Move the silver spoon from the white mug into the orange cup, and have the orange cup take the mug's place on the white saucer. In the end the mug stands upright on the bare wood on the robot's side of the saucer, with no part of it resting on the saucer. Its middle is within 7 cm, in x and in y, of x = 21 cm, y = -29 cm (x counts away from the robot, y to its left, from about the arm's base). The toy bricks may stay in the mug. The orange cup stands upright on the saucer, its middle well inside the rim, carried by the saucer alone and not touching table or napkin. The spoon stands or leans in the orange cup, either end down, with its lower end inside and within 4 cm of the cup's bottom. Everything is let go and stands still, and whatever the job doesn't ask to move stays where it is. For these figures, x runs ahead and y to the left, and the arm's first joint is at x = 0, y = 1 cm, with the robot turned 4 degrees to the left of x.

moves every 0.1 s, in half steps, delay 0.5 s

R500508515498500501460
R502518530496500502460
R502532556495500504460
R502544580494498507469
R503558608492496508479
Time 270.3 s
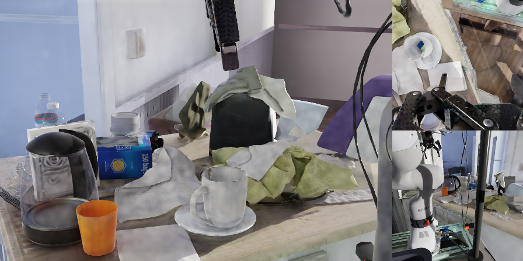C516 R511530433517597516507515401087e614477392

R504570625493496509489
R505578637491496510500
R505582642491494510500
R506582645489494509500
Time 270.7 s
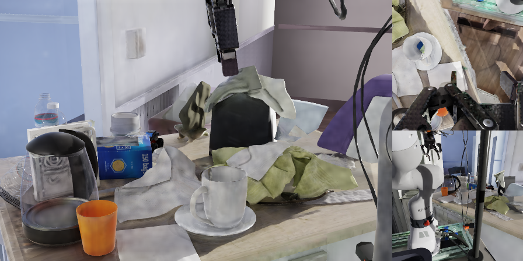C516 R512533438516598513506512401053e614477393

R504582646491494508500
R504584646491494508500
R503584649491494508500
R502588647492496508500
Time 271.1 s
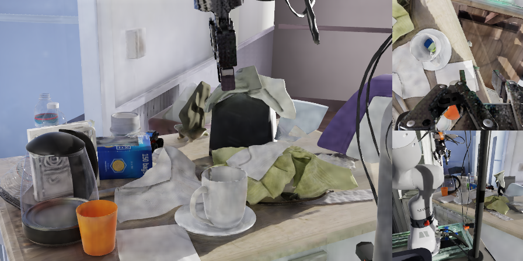C516 R512544456510599508506507400042e611475396

R499592644490496507500
R494598622492496506500
R489602607494496502500
R487596582
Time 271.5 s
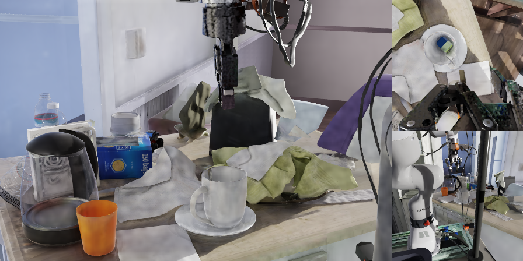C516 R514557476504600501508501400042e604472402

R487590560
R487570540
R489554529
R489530520
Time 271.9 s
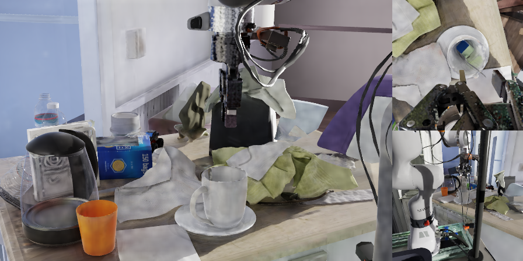C516 R516572494499600496508497400042e591468409

R491512515
R492500512
R491494510
R491494510
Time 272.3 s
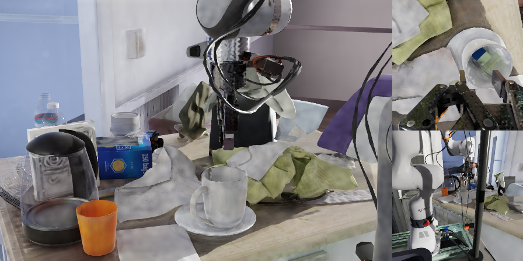C516 R515585499502600496509496400042e579467414

R491494510
R492494508
R495496504
R496498502
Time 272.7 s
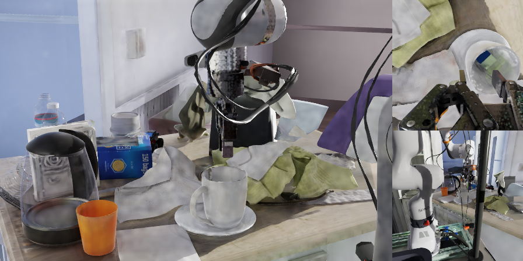C516 R515587500503600497509496400042e575467415

hold
hold
hold
hold
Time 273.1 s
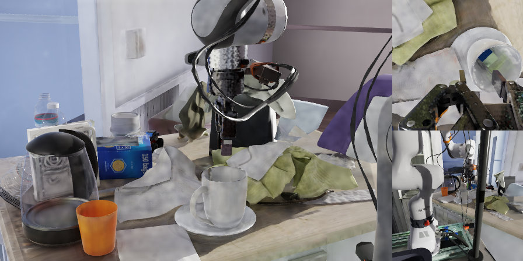C516 R514586501500600497510497401042e575467415

R501512502
R501522502
R500538500
R500550500
R499560498
R500566496
R502562495
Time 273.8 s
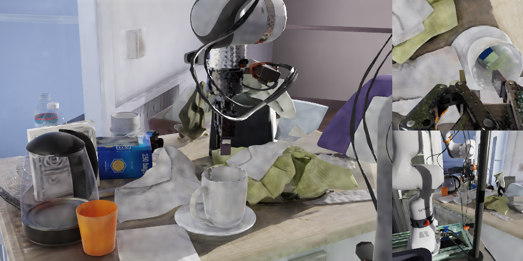C516 R514587502500600497510497401042e573467415

R503556497
R505542496
R505532496
R504522494
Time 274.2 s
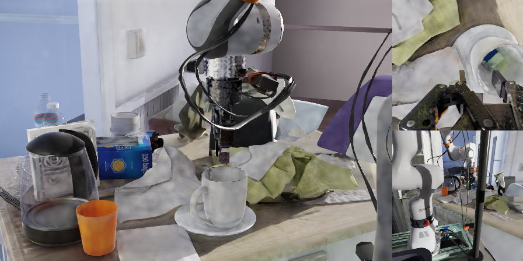C516 R513593502500600497510497401042e567468416

R503514492
R502508490
R502506490
R502504490
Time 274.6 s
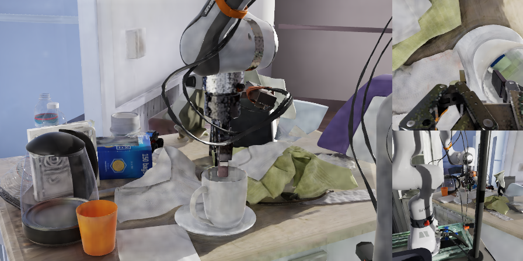C516 R513600503501600497510497401042e561468417

R501504491
R501502491
R499500494
R498498494
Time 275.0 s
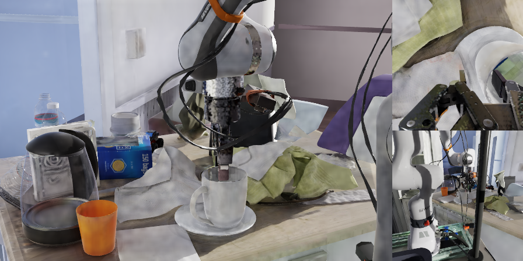C516 R513601503501600497510497401042e559469418

R498496496
R497496497
R497496497
hold
hold
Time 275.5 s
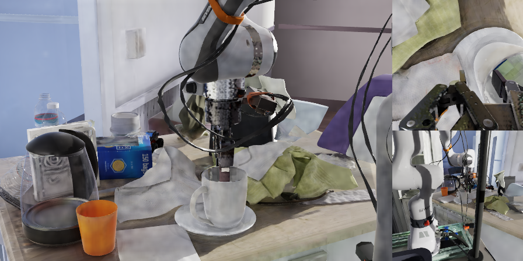C516 R514602502501600497510497401042e559469417

hold
hold
hold
hold
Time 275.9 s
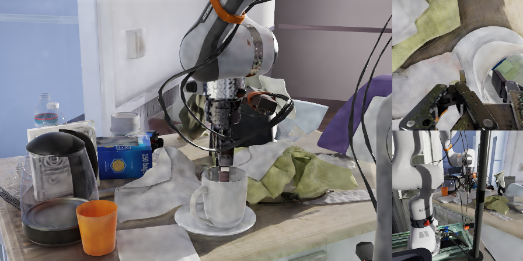C516 R513601502500600497510497401042e559469417

R503502501500500500460
R503502501500500500460
R503502501500500500462
R503500503500500500472
R502500504500500500482
